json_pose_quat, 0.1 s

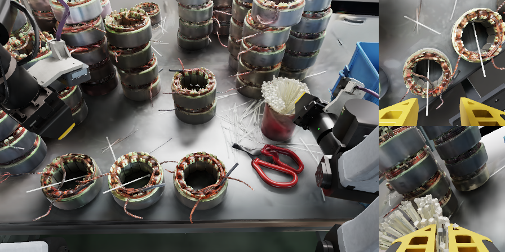R 363 -271 127, 100 3 -9, -2 -88 -47, 5. L 215 231 213, 19 -16 -97, -62 -79 1, 34. Camera -93 -2 539, 67 1 -74, -1 -100 -2
{"right": {"position": [0.363, -0.271, 0.127], "rotation": [0.171, -0.720, 0.170, -0.651], "gripper": 0.005}, "left": {"position": [0.215, 0.231, 0.213], "rotation": [0.046, 0.938, -0.323, 0.117], "gripper": 0.034}}

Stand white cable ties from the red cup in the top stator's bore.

{"right": {"position": [0.362, -0.271, 0.132], "rotation": [0.170, -0.722, 0.169, -0.649], "gripper": 0.000}, "left": {"rotation": [0.047, 0.938, -0.323, 0.117]}}
